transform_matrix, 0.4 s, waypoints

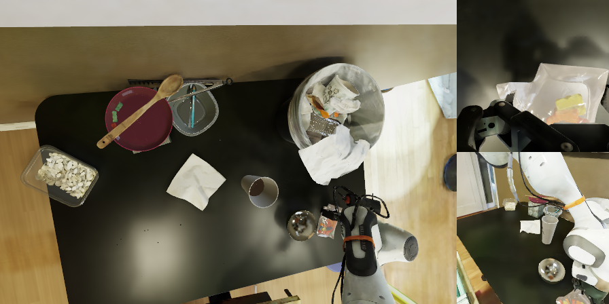R 425 -482 4, -1 0 -100, -31 -95 0, 88. Camera 760 121 840, -6 -20 -98, -5 -98 21
matrix: 0.951 -0.310 -0.012 0.425 -0.310 -0.951 0.003 -0.482 -0.012 0.001 -1.000 0.004; gripper: 0.088

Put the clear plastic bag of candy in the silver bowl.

matrix: 0.952 -0.308 -0.004 0.427 -0.308 -0.952 -0.001 -0.483 -0.004 0.002 -1.000 0.002
